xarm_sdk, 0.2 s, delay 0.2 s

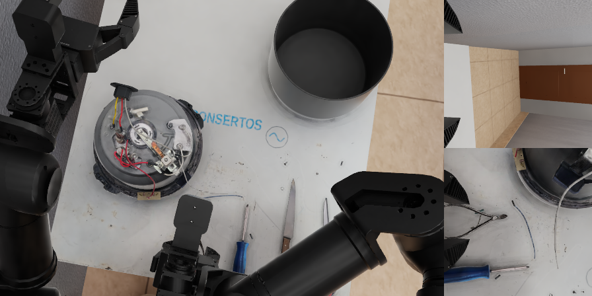R 217 53 74, 27 0 -96, -7 -100 -3, 44. L 581 231 290, 95 -14 -26, -15 -99 0, 94. Camera 206 -1 1023, 21 3 -98, 15 -99 0
right.set_servo_cartesian([217.1, 53.4, 73.5, -178.5, -15.5, -4.6])
right.set_gripper_position(395)
left.set_servo_cartesian([580.9, 230.7, 290.0, -179.1, -74.8, -9.3])
left.set_gripper_position(850)

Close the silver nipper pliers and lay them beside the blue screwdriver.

right.set_servo_cartesian([213.5, 36.7, 55.2, -179.9, -14.5, -12.8])
right.set_gripper_position(0)
